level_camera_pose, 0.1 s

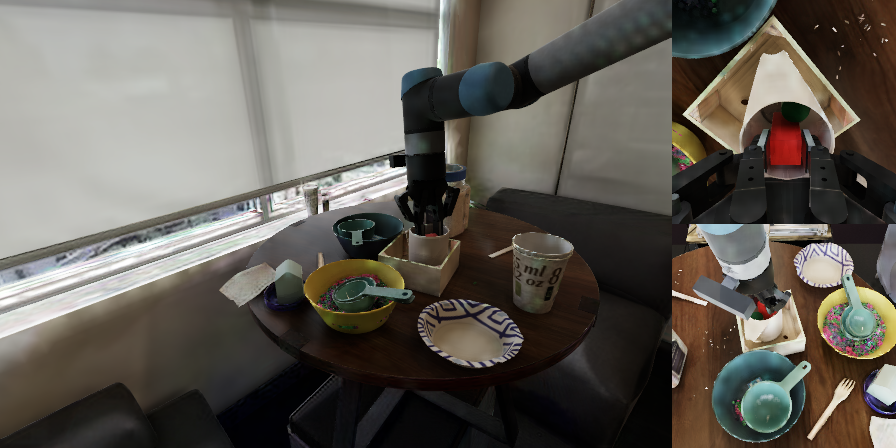R 170 290 634, 4 98 -17, 97 0 23, 27. Camera 393, -3 38 92, 100 7 0
R542573409504598483597500523027

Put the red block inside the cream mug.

R543573409504598483597500523004
